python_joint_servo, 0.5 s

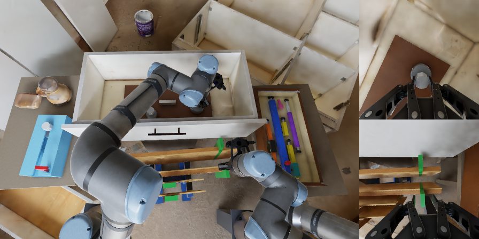R joints -34 -54 -144 -68 86 48, 266 -231 641, 10 1 -99, 13 -99 0, 52. L joints -116 -125 -73 -71 90 30, 584 -93 627, 0 0 -100, -84 -54 0, 40. Camera 148 6 1476, 37 -1 -93, 4 -100 2
right.servo_j([-0.598, -0.949, -2.506, -1.189, 1.494, 0.836])
right.gripper.move(0.052)
left.servo_j([-2.031, -2.190, -1.280, -1.242, 1.575, 0.530])
left.gripper.move(0.040)

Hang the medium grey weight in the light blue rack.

left.servo_j([-2.030, -2.174, -1.258, -1.282, 1.575, 0.531])
left.gripper.move(0.000)
